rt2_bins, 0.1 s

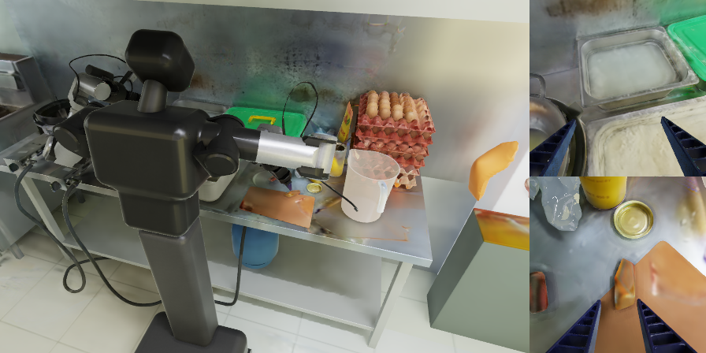R 299 -354 57, 37 -36 -86, -69 -72 0, 43. L 447 319 276, 81 -21 -54, -27 -96 -3, 103. Camera -718 -509 886, 77 19 -61, 24 -97 0

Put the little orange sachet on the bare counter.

0 127 127 128 128 128 128 147 128 128 128 128 128 128 0
